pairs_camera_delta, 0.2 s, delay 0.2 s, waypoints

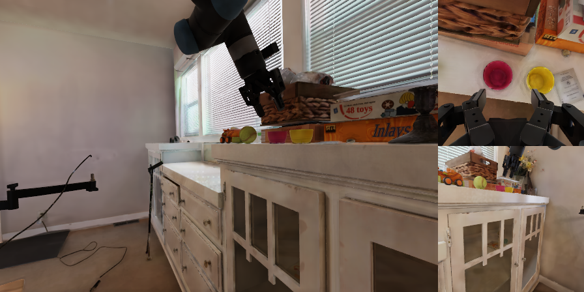R 142 -103 597, 44 88 16, 54 -12 -83, 63. Camera 14, -3 -100 -3

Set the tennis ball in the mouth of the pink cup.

position x=-70 y=-11 z=+120 rotation rx=+3.9 ry=-0.2 rz=+2.3 grip=+17
